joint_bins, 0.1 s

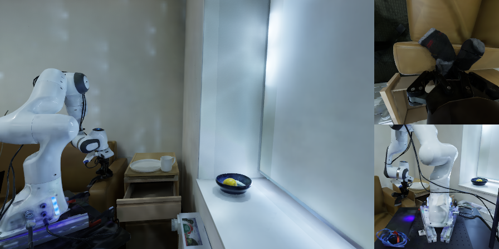R joints 53 41 -7 -126 51 178 40, 434 350 202, 17 14 -98, 68 70 21, 49. Camera -207 -845 719, 79 60 -13, 61 -80 0

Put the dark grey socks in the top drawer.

138 119 116 123 120 122 136 41
